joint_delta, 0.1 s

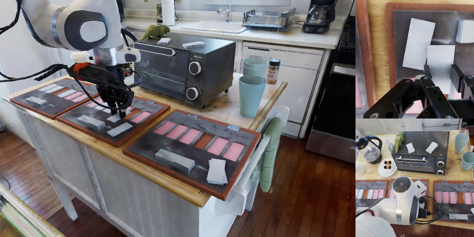R joints -54 10 43 -151 -13 156 -1, 419 -58 53, -2 3 -100, -1 100 3, 33. Camera 1 -567 410, 71 47 -52, 54 -84 -3

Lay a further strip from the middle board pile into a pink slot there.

R556521486546448475599467
